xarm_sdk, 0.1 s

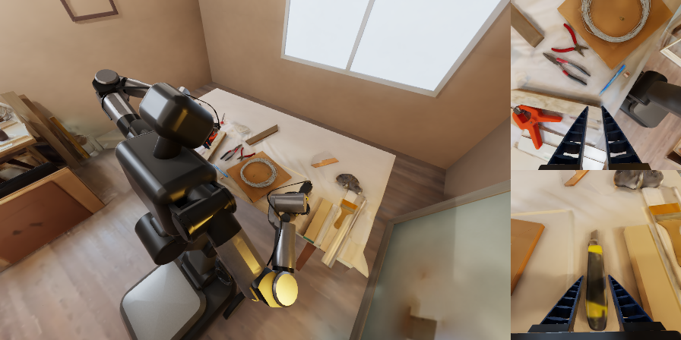R 386 -315 25, 58 5 -81, 8 -100 0, 45. L 276 237 139, 22 -26 -94, -76 -65 0, 23. Camera -95 -485 825, 47 46 -76, 70 -71 0
right.set_servo_cartesian([386.2, -314.9, 25.2, -180.0, -35.9, 4.8])
right.set_gripper_position(380)
left.set_servo_cartesian([276.4, 237.1, 139.1, 179.9, -19.8, -49.8])
left.set_gripper_position(196)

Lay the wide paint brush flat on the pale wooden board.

right.set_servo_cartesian([382.4, -314.6, 32.2, -179.9, -35.9, 4.8])
right.set_gripper_position(381)
left.set_servo_cartesian([276.5, 237.1, 138.9, 179.9, -19.8, -49.7])
left.set_gripper_position(205)
